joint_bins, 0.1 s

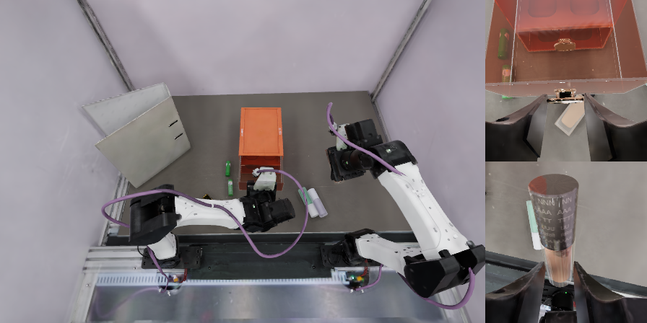R joints 16 61 66 -67 2 1, 213 -249 207, 44 11 -89, 25 -97 0, 30. L joints -79 95 57 -22 -61 -57, 204 -7 119, 90 -5 -43, -6 -100 -1, 39. Camera -155 30 924, 51 3 -86, -1 -100 -4

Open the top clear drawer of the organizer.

128 128 128 128 128 128 0 128 129 129 127 128 127 0
